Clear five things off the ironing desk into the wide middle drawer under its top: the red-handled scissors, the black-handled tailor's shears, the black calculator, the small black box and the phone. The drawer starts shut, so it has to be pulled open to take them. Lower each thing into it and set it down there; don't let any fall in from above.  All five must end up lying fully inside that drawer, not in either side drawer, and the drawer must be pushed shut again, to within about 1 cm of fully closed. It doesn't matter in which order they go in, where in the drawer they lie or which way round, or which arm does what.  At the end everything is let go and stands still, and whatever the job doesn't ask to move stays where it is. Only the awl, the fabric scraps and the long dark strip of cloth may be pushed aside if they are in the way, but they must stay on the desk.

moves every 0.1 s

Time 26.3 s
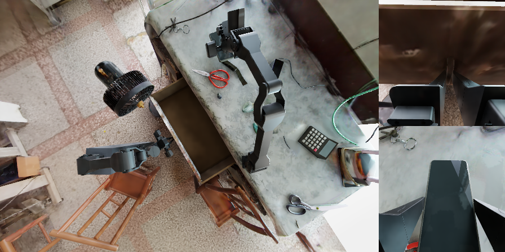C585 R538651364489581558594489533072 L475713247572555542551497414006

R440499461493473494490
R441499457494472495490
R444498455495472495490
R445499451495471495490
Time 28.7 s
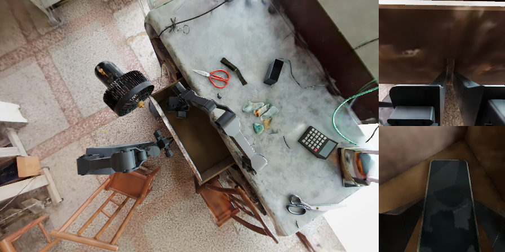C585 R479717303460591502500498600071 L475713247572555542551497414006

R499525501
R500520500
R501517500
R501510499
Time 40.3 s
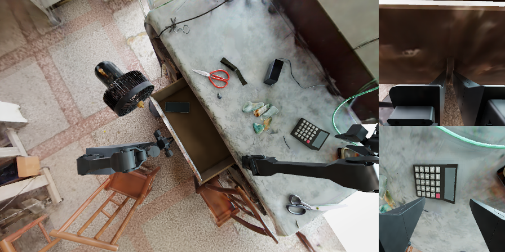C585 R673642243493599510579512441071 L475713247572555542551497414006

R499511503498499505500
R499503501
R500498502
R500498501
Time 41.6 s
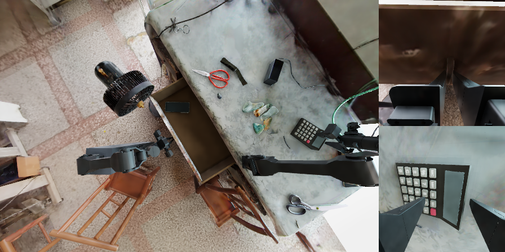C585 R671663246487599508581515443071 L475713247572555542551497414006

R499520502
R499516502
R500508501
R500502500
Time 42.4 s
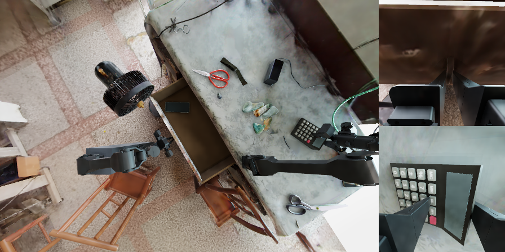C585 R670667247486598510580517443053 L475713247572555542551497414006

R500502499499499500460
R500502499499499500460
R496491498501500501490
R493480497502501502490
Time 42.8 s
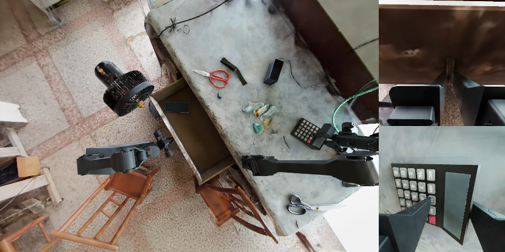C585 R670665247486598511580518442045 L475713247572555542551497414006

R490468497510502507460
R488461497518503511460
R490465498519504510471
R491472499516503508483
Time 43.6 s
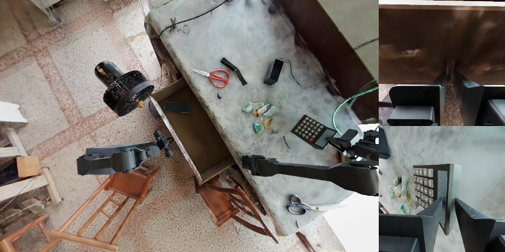C585 R666650245474589536572543446016 L475713247572555542551497414006

hold
hold
R485500503500498500490
R469501505500497500490
R448501505500494500490
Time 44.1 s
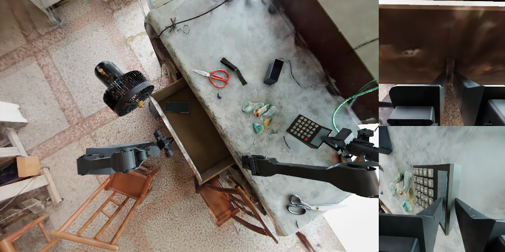C585 R657650246473589536574543448016 L475713247572555542551497414006

R436502504500493500490
R429502507500489501490
R429502511500485501490
R430501519499478501490
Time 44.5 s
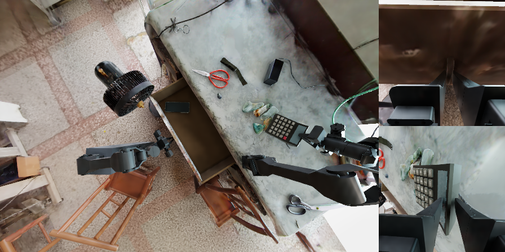C585 R630649251466589530581544462016 L475713247572555542551497414006

R432501525499472500490
R435499531500465500490
R436499533500461501490
R435499529500459501490
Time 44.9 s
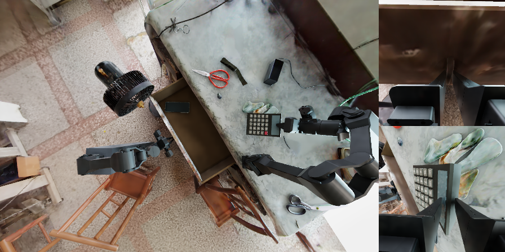C585 R604649264455589510589544505016 L475713247572555542551497414006

R432498523500458500490
R431499513499458500490
R429499505499458500490
R429499494499458500490
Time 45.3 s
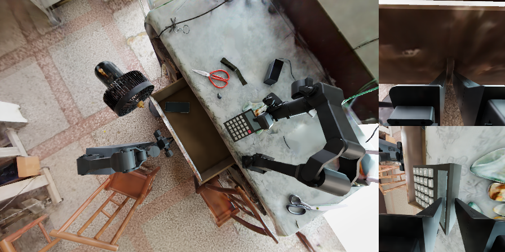C585 R576648270457589482571545554016 L475713247572555542551497414006

R430498487499458501490
R434498476499458501490
R437499469499458500490
R442499459499458500490
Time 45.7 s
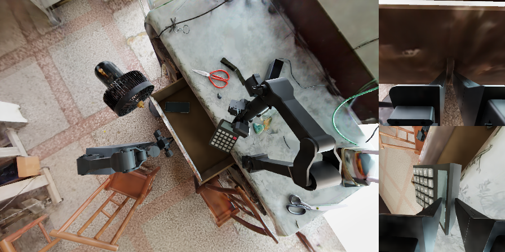C585 R549648261474588460529547583016 L475713247572555542551497414006

R447499453499458500490
R457509450499461500490
R465519449499463500490
R478537463498474499490
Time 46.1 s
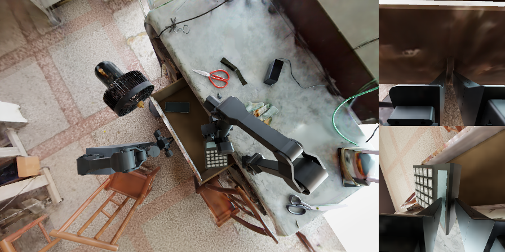C585 R531653241498587450483549586016 L475713247572555542551497414006

R488548479498484498490
R496556492498494498490
R497558499498497498490
R499558501498499498490
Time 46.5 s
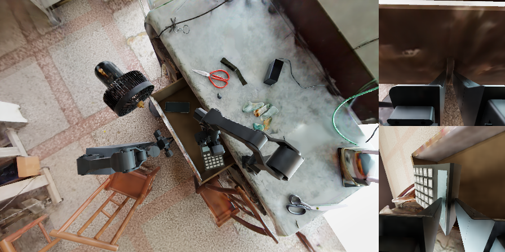C585 R529675238506585448476552582016 L475713247572555542551497414006

R499558501498499498490
R500558501
R499558501498499499490
R499558501498499498490
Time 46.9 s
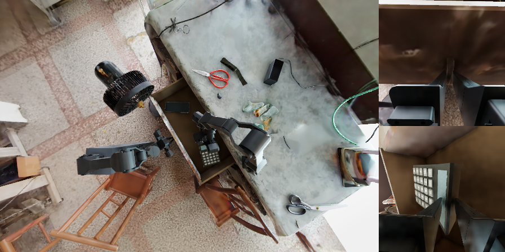C585 R529699238508583446477555580016 L475713247572555542551497414006

R498557501498499498490
R499545501
R499535501499499500490
R499523501
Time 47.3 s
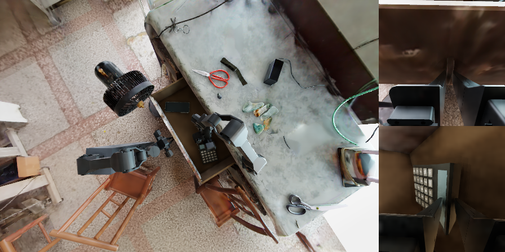C585 R529716238510582444476557579016 L475713247572555542551497414006

R499517500
R500508500
R500503500
R500500501500500500516
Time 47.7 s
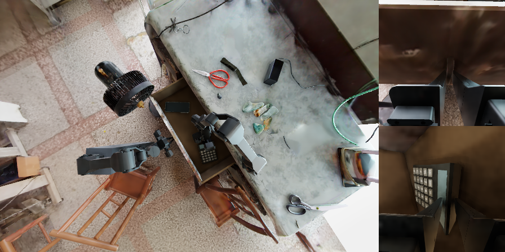C585 R529719238510582444476557579016 L475713247572555542551497414006

R500500501500500500516
R499500500500500500515
hold
hold
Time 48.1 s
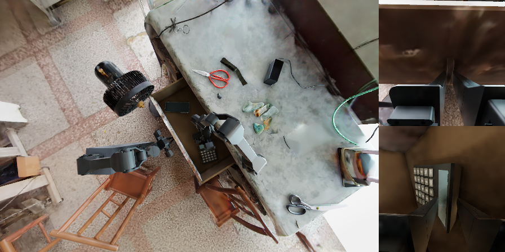C585 R529719238510582444476557579030 L475713247572555542551497414006

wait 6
R500488503
R500476505
R501460504
R502450501
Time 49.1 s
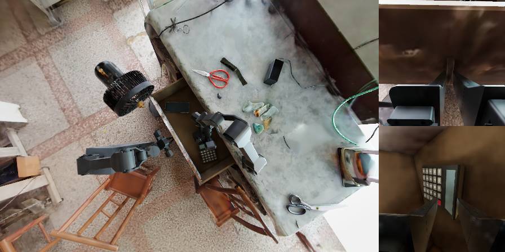C585 R529708240510582444476557579030 L475713247572555542551497414006

R502438499501500500500
R502432498
R503429498501501501500
R502429498
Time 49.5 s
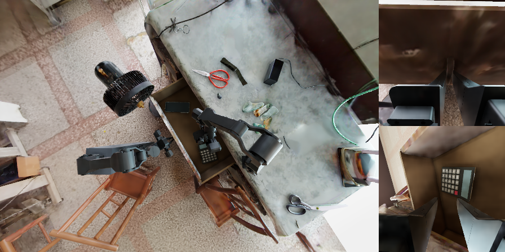C585 R529681240509583445476555580030 L475713247572555542551497414006

R501431502502506498500
R501431505504511495500
R500445514507523489508
R498460521510532485508
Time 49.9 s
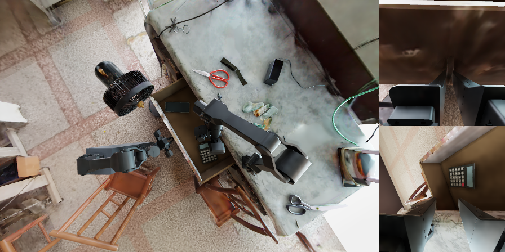C585 R529656244506586449500551586037 L475713247572555542551497414006

R499476525510538483500
R498485526510539484500
R500491526508540485500
R501495527508541486500
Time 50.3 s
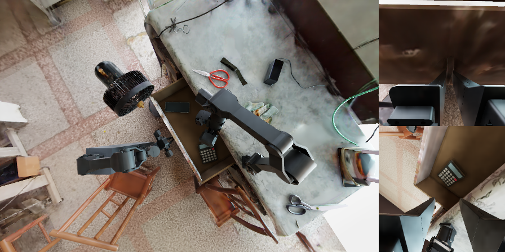C585 R528650254502591460555533577039 L475713247572555542551497414006

R502497528508542487500
R502498529508542487500
R502498530507543488500
R503498531507543490500
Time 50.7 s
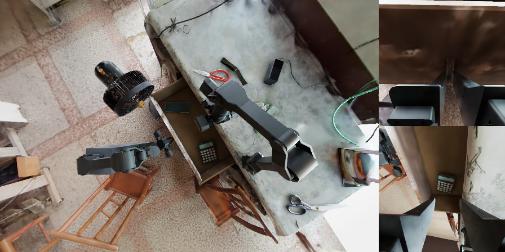C585 R530649265499595470593512534039 L475713247572555542551497414006

R503498533506544491500
R503497536506544492500
R503497539506545493500
R504498541506546494500
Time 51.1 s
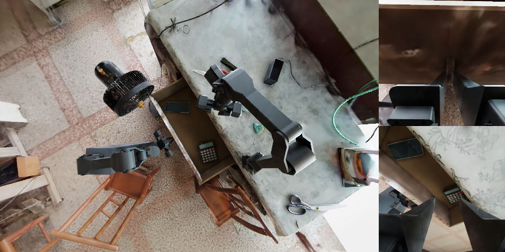C585 R531648279495598481597500474039 L475713247572555542551497414006

R505498545506546495500
R505498548506546496500
R505497552506547497500
R507497553506548499500
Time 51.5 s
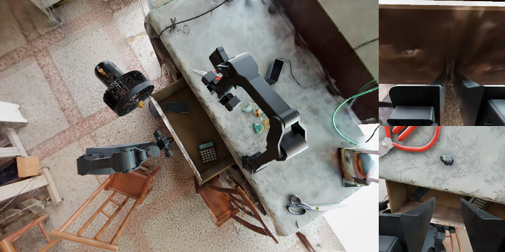C585 R533648298494600494561499421039 L475713247572555542551497414006

R510497555506548500500
R513496556506548501500
R516496554506547502500
R518496552506545503500
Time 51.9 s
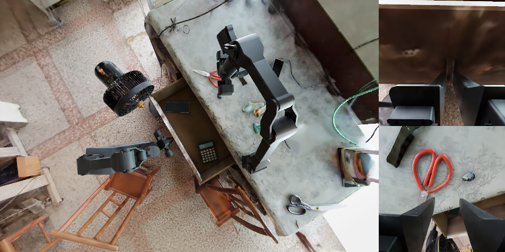C585 R538647320495600508499508400039 L475713247572555542551497414006

R516498540504535503500
R512498529503526503500
R506500513502512501500
R502500504501504500500
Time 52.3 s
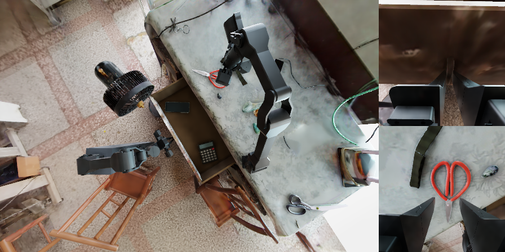C585 R542647330496599513469511406039 L475713247572555542551497414006

hold
hold
hold
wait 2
R500506501501492498500
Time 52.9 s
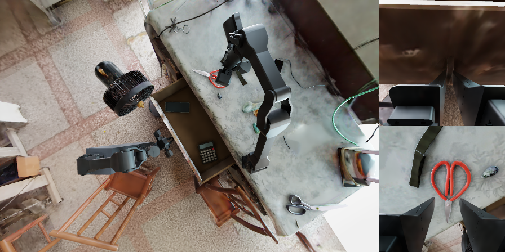C585 R542647329496599513471512405039 L475713247572555542551497414006

R501510502501485497500
R500523503498479495500
R500533504494478494500
R501537502490487494500
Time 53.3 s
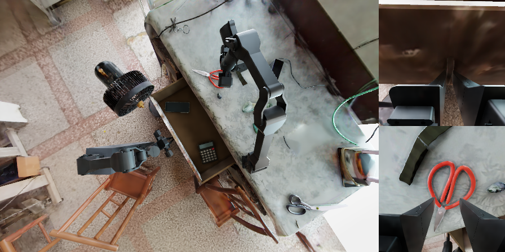C585 R542658330499600507498507400039 L475713247572555542551497414006

R501536500489496495500
R500528501492501497500
R500522501496500499500
R500515501
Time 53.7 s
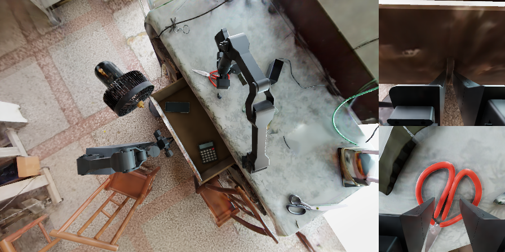C585 R542668330503600497499497400039 L475713247572555542551497414006

R501513501
R500506501
R499502500
R499500500500500500461
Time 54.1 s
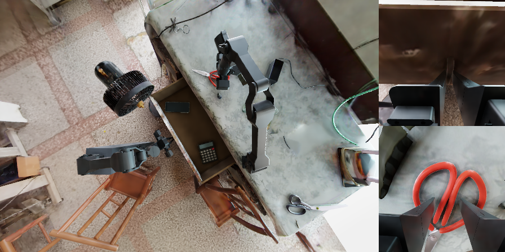C585 R543671330502600497499498400032 L475713247572555542551497414006

R500501500499500500461
R500500501500500500476
R501500500500500500483
R500501500500500500483
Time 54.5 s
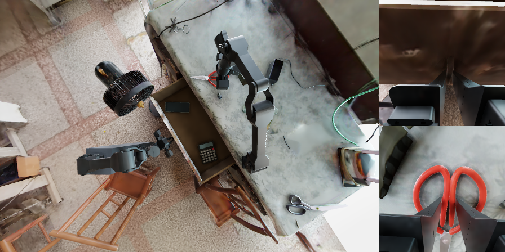C585 R542671330502600497499498400018 L475713247572555542551497414006

R500500500500500500483
R501490494
R503481489
R506469484
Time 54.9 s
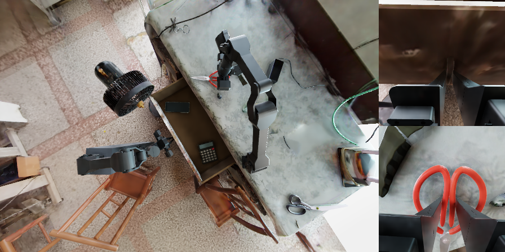C585 R543666328502600497499497400018 L475713247572555542551497414006

R506459483
R506463484
R505470487
R503484492
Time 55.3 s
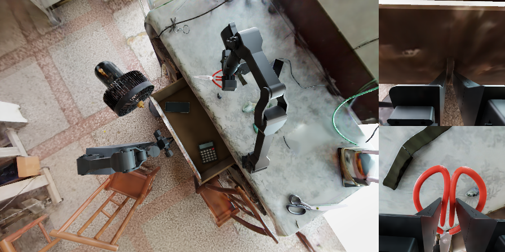C585 R545653322502600497499497400018 L475713247572555542551497414006

R500494497
R500498500
hold
R500498501
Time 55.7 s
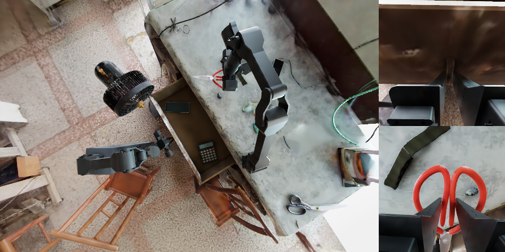C585 R545652322502600497499497400018 L475713247572555542551497414006

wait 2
R490499492500488500490
R480500485500477499490
R469501475501462499490
R463501469501454499490
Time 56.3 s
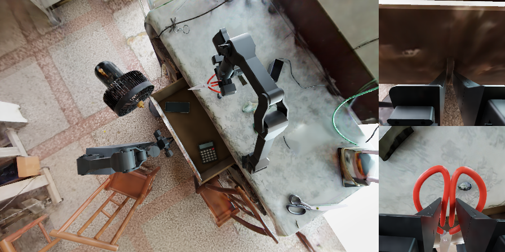C585 R537653315503600498535497406018 L475713247572555542551497414006

R464502465501450499490
R465501463501450499490
R468501462501450499490
R468501461501449499490
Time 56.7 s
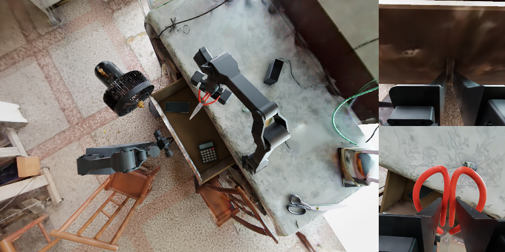C585 R523653300503600500588497452018 L475713247572555542551497414006

R471502460501449499490
R474502459501450499490
R477501458502450499490
R479501458502450500490
